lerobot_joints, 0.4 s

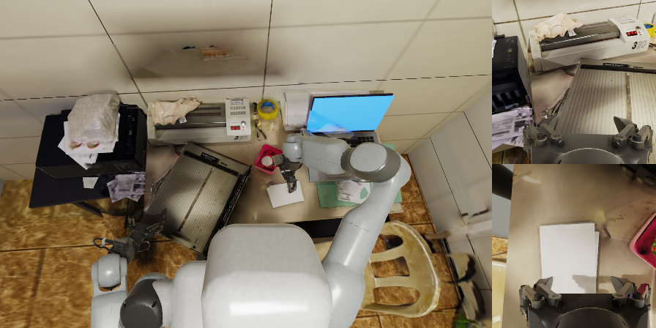R joints 49 63 -120 87 50 -19 -49, 454 -210 56, -13 -3 -99, 97 22 -14, 89. L joints 116 -70 -73 -136 -23 33 31, 298 346 169, 80 -17 -58, -23 -97 -3, 89. Camera 41 -11 1234, 40 -1 -92, -1 -100 1
{"right_j1.pos": 48.7, "right_j2.pos": 62.9, "right_j3.pos": -120.5, "right_j4.pos": 87.4, "right_j5.pos": 49.5, "right_j6.pos": -18.8, "right_j7.pos": -48.8, "right_grip.pos": 100, "left_j1.pos": 116.2, "left_j2.pos": -70.0, "left_j3.pos": -72.7, "left_j4.pos": -136.2, "left_j5.pos": -22.6, "left_j6.pos": 33.3, "left_j7.pos": 30.7, "left_grip.pos": 100}

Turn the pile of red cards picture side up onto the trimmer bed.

{"right_j1.pos": 47.1, "right_j2.pos": 63.4, "right_j3.pos": -120.4, "right_j4.pos": 87.1, "right_j5.pos": 49.5, "right_j6.pos": -18.6, "right_j7.pos": -48.1, "right_grip.pos": 100, "left_j1.pos": 116.2, "left_j2.pos": -70.0, "left_j3.pos": -72.7, "left_j4.pos": -136.2, "left_j5.pos": -22.6, "left_j6.pos": 33.3, "left_j7.pos": 30.7, "left_grip.pos": 100}
